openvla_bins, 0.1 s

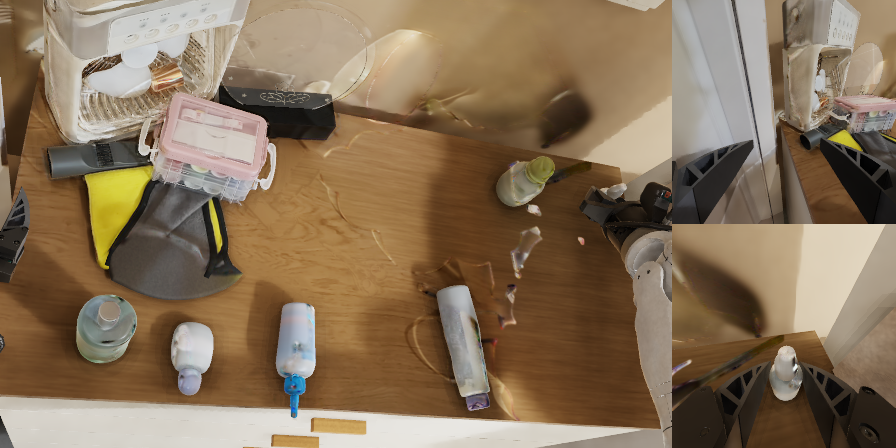R 425 -41 1163, -7 -50 86, 92 30 24, 34. L -376 -41 762, 11 -72 68, 90 36 24, 90. Camera 873, 34 -36 -87

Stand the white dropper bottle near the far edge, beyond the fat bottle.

128 128 128 128 128 128 126 128 128 128 128 128 128 255
